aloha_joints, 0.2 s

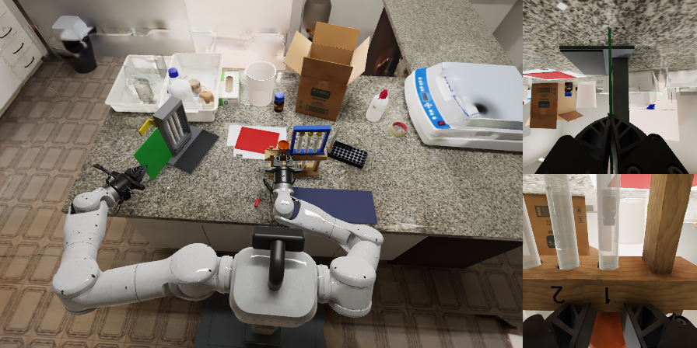R joints -47 -61 15 -104 -138 2 67, 548 -16 152, 99 6 14, -6 100 1, 17. L joints 15 17 7 -83 94 9 45, 421 538 142, 89 -36 -29, 37 93 -1, 3. Camera -166 30 1079, 54 3 -84, 8 -100 1
[0.266, 0.290, 0.114, -1.441, 1.644, 0.150, 0.784, 0.03, -0.819, -1.066, 0.263, -1.820, -2.415, 0.032, 1.172, 0.19]

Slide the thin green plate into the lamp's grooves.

[0.263, 0.276, 0.107, -1.434, 1.646, 0.144, 0.777, 0.00, -0.819, -1.066, 0.263, -1.820, -2.415, 0.032, 1.172, 0.00]
